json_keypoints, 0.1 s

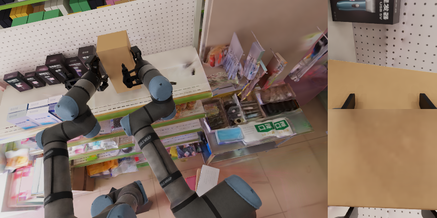R 636 404 221, 54 75 -38, 31 24 92, 88. L 551 517 220, 89 25 -37, 31 24 92, 88. Camera 190 -21 868, 37 26 -89, 43 -90 -9
{"right": {"points": [571.3, 313.4, 266.6, 618.6, 391.2, 171.6, 652.5, 416.8, 270.5]}, "left": {"points": [443.6, 487.6, 264.1, 567.9, 530.3, 269.0, 534.1, 504.5, 170.2]}}

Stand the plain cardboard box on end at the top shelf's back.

{"right": {"points": [572.6, 338.8, 254.2, 622.0, 420.0, 163.4, 652.0, 443.2, 264.1]}, "left": {"points": [452.7, 505.0, 251.9, 577.4, 545.4, 262.6, 547.1, 522.4, 162.0]}}
